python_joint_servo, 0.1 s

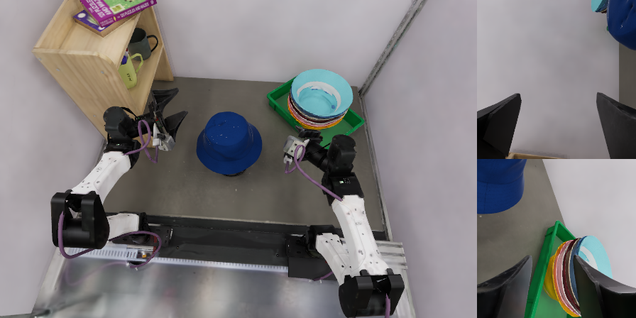R joints 6 47 39 -7 -37 -61, 300 -195 267, 69 69 -21, 56 -33 76, 47. L joints 0 70 41 40 65 71, 353 171 326, 43 -90 7, -12 -13 -98, 86. Camera -164 -47 958, 47 3 -88, 7 -100 0
right.servo_j([0.107, 0.816, 0.680, -0.123, -0.651, -1.068])
right.gripper.move(0.047)
left.servo_j([0.005, 1.214, 0.708, 0.690, 1.132, 1.245])
left.gripper.move(0.086)

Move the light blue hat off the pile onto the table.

right.servo_j([0.091, 0.863, 0.818, -0.323, -0.475, -0.642])
right.gripper.move(0.044)
left.servo_j([-0.044, 1.234, 0.813, 0.718, 1.052, 1.057])
